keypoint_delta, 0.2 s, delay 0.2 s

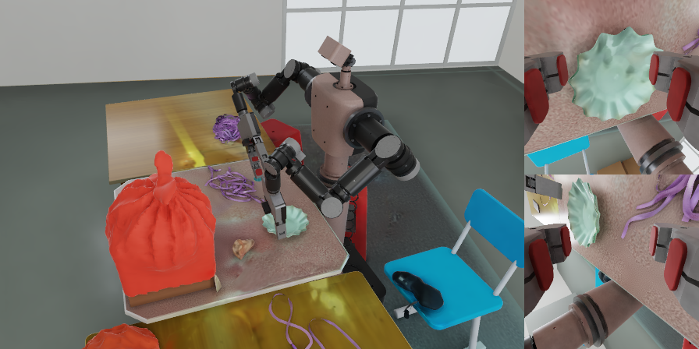R 5 1139 1682, 32 67 -67, -28 74 61, 106. L 54 1185 1395, 6 91 41, -30 -38 88, 106. Camera 1264, 0 56 83, 100 0 0

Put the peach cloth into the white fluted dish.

R497501501500500499500500499 L430528527443568393521477414
